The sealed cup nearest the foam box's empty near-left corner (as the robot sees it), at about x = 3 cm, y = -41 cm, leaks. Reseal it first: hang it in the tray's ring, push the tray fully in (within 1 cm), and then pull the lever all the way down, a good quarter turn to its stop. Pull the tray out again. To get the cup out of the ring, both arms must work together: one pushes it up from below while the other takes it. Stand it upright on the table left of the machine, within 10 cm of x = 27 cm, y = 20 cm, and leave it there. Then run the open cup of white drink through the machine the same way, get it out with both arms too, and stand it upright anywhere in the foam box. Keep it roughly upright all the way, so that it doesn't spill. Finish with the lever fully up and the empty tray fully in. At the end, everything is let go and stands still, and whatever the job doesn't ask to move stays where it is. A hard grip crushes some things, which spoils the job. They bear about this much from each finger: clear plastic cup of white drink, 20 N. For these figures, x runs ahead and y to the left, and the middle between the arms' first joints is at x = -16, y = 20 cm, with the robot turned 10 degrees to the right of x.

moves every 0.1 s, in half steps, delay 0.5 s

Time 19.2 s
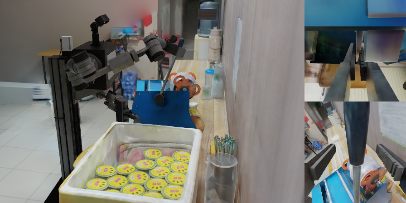C520 R532572629544529585580530448056e438579542 L476678659562500422500400500005e376658765

R354504497470450447491
R350526496472444439491
R348544496472442435491
R354566495476442436493
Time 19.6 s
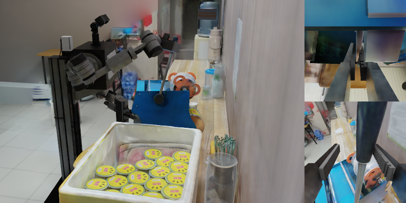C520 R519570630535533588590513459045e436581541 L476678659562500422500400500005e376658765

R364584495480440437500
R383598495485446444500
R395608495490450451500
R417608495492456460500
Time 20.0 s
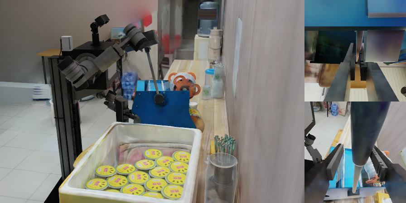C520 R487573630516542589594466499034e426583537 L476678659562500422500400500005e376658765

R436606495493462466500
R454592497495470476500
R470578498495476483500
R480556498497484487500
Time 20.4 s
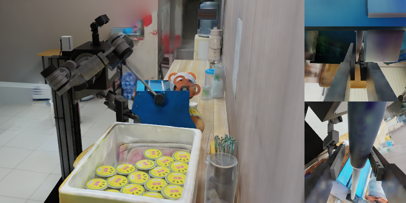C520 R459591629499551586558430542030e411589533 L476678659562500422500400500005e376657765

R488540498498490491500
R494530499499492494500
R495524497499494496500
R496520499499496496500
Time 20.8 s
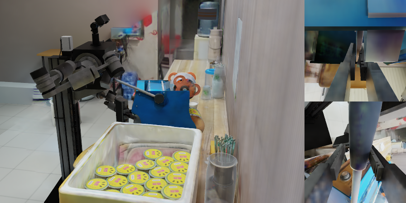C520 R446612629489556582526422557030e399593533 L476678659562500422500400500005e376657765

R498518500499496496500
R498510498
R500506498
R498504498
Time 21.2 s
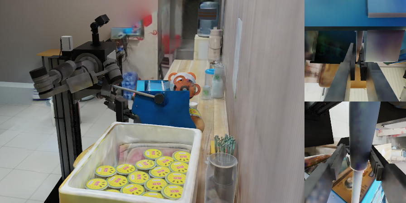C520 R443620629486557581516421559030e396593533 L476678659562500422500400500005e376657765

R498504498
R500506498
R500504498
R500504498
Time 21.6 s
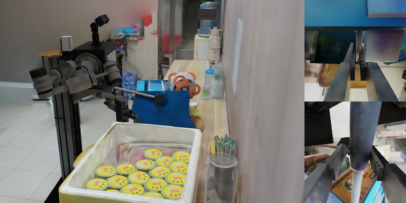C520 R443622629485557581513420559031e396593534 L476678659562500422500400500005e376657765

R500506498
R498504498
R499504496
R501506496
R500504498
R498504498
R498512498
R498516498496496497500
R498512498
R498510498498498500506
R499508496
R499508496
R499508496
R499508496
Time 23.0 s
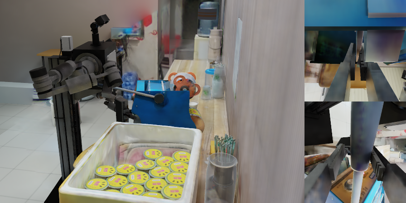C520 R443622629485557581512420558032e395594534 L476678659562500422500400500005e376657765

R498508498
R499508496
R499508496
R498508498
R499508496
R499508496
R499508496
R507470497498512508500
R517432497499522516500
R529410498502526521500
R539402500503530525500 Le509516518
R553396501506534532500 Le510520520
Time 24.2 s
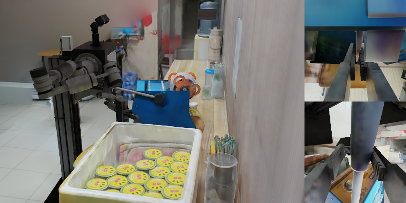C520 R443622630485556581512419558033e396593534 L476678659562500422500400500005e376657765

R567394501507538536500
R585398503508544542500
R597402503511548547500
R609414506514550552500
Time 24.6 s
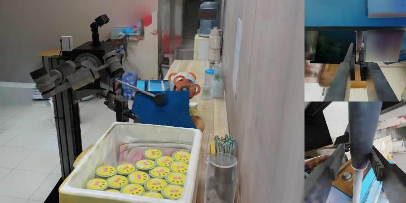C520 R448608629491555583535423554031e400593533 L476678659562500422500400500005e376658765

R622424504517552557500
R630442504521552559500 Le506510509
R633458507523552558500e549470520 Le506510511
R632476504526548552500e539478518
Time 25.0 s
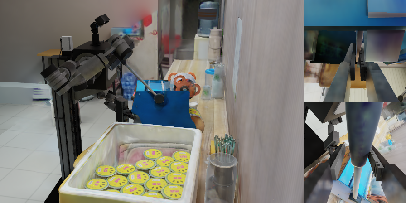C520 R465586629503549587572438532030e414588534 L476678659562500422500400500005e377660768

R628488503527546548500
R620504504524540542500 L484500501500504500500
R611514504524534533500 L467500501500508500500
R595518503523530527500 L453502501500512500500
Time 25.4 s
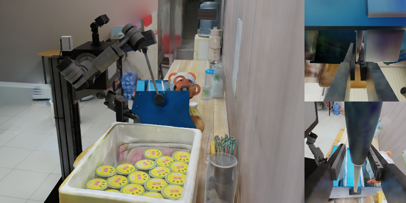C520 R493571629519541589597476490029e428582538 L476678659562500422500400500005e378661768

R581524502520526522500 L443500499500516500500
R532508484510512510540 L433500499500516500500
R487490465502502500540 L427502497500516500500
R453502448498488489540 L425502497500514500500
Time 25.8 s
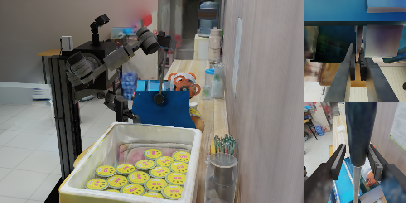C520 R520569630536533587589514457029e436579541 L475678659561500421499400500005e377661769

R430520441496474481539e470544478 L425500499500512500500
R418550451497462473526e478556479 L425500499500512500500e473480523
R411574464497452467513 L425500497500510500500e470474516
R408578473495450466500 L431500498500506502500
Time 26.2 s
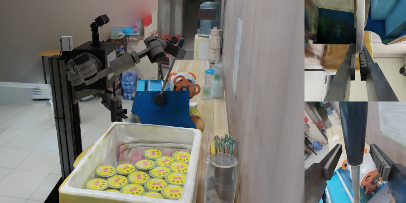C520 R532573628544529585580531448046e438582541 L462678659552499415499400500005e372659774

R406576481491448465500 L439502500500504502500
R406574499482452468500 L449502498
R405572513474454466500 L460500498e476468495
R408564532466458467500e502504500 L461500510500506502518e480476508
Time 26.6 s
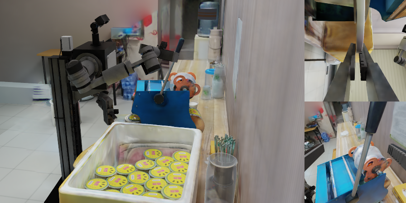C520 R516579618528524593594513469091e433589538 L446678658544499410498400500005e368657781

R411560547460464467500e502496500 L456504524500512502518
R417556557455468468500 L472544519495510497494
R417552565453470468500 L486582509489506496488
R428554563454468466500 L533592497482502496494
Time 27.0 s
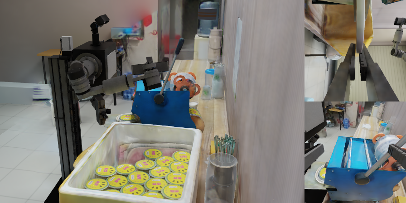C520 R495596616498531595599486507092e432594537 L434678658542499409498400500005e364653785

R435558560454466466500 L571592484481498494500
R444562556458464467500 L603568476483494493500e612562419
R453568552459460469500 L622546474485494495500e625554427
R464576548461456470500 L618524471489496496500
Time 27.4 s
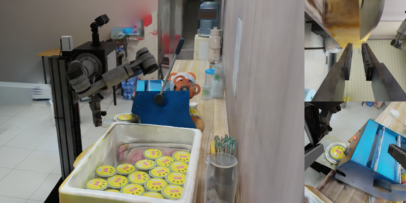C520 R475609626485561578587470540092e434592538 L425684661535496406498400503011e365654786

R472580545463454470500e590446590 L614510472495496497500
R482584539465452472500e587454603 L579490481
R491588533464450474500 L549476490
R496584530470454478500 L520464494
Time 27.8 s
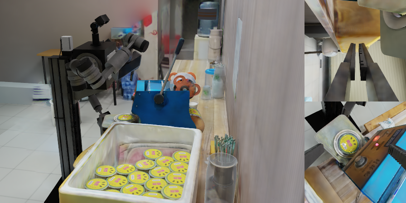C520 R462622639486586549564470571092e446584545 L440703658535484408494401515005e383666773

R498578528473456480500 L504454499
R500556520480468486500 L498456502e475500522
R500536512487480491500 L496464501e483502521
R499516506493490496500 L498482500
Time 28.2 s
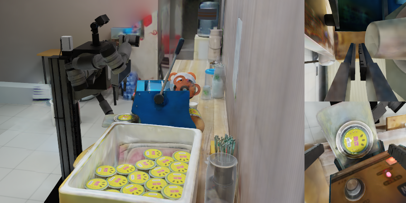C520 R457640647495598519529483594092e465575564 L461703653538479410492402519005e400672766

hold
hold
hold
hold
